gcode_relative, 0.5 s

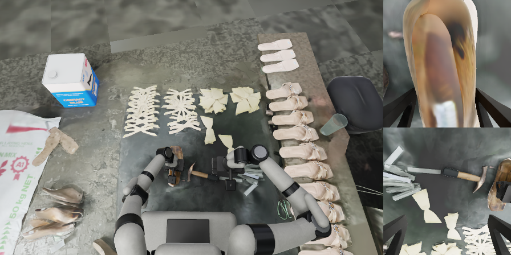R 354 -168 358, -1 2 -100, 1 100 2, 89. L 444 77 47, -1 1 -100, 11 99 1, 64. Camera 80 7 1387, 43 -2 -90, 0 -100 2

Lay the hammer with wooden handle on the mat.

T2 G91 G1 X1.5 Y-2.1 Z1.2 A-0.2 B-0.2 C-0.2 S88.1
